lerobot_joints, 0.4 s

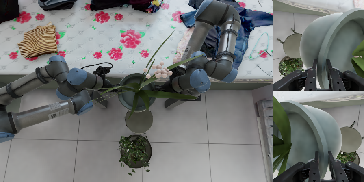R joints 68 -32 -138 -87 60 154, -67 -110 263, 1 53 -85, 1 -85 -53, 20. L joints -153 -33 -142 -66 76 -67, -65 109 263, 0 -53 -85, 0 -85 53, 20. Camera -276 8 1126, 24 -1 -97, 0 -100 1
{"right_j1.pos": 68.4, "right_j2.pos": -32.0, "right_j3.pos": -138.4, "right_j4.pos": -87.1, "right_j5.pos": 60.3, "right_j6.pos": 154.0, "right_grip.pos": 23, "left_j1.pos": -152.9, "left_j2.pos": -32.9, "left_j3.pos": -142.3, "left_j4.pos": -65.9, "left_j5.pos": 75.9, "left_j6.pos": -67.2, "left_grip.pos": 23}

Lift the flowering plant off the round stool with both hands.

{"right_j1.pos": 62.6, "right_j2.pos": -30.0, "right_j3.pos": -138.7, "right_j4.pos": -84.9, "right_j5.pos": 61.2, "right_j6.pos": 147.6, "right_grip.pos": 0, "left_j1.pos": -141.6, "left_j2.pos": -29.9, "left_j3.pos": -141.1, "left_j4.pos": -72.1, "left_j5.pos": 70.4, "left_j6.pos": -57.0, "left_grip.pos": 0}
